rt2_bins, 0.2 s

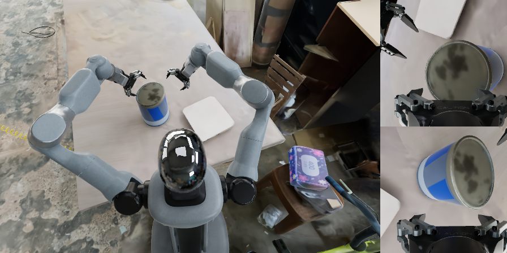R 637 38 1047, 19 50 -84, 44 72 53, 100. L 600 208 1078, 35 -42 -84, -64 54 -54, 101. Camera -190 -9 1937, 52 -3 -86, -7 -100 -1

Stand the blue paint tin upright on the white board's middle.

0 130 146 131 130 120 136 1 135 142 122 128 121 120 0
